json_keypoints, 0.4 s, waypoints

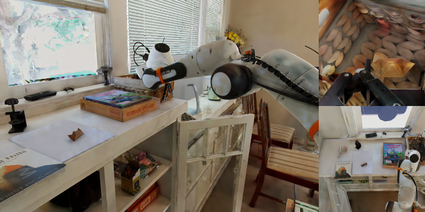R 882 -368 56, 61 -41 -68, -77 -50 -39, 62. Camera 146 558 303, 54 -79 -29, -82 -57 0
{"arm": {"points": [809.0, -318.9, 138.0, 913.9, -347.1, 72.3, 850.1, -388.0, 39.8]}}

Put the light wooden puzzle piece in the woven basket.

{"arm": {"points": [808.5, -318.8, 137.7, 918.6, -343.5, 74.6, 844.0, -391.3, 36.7]}}
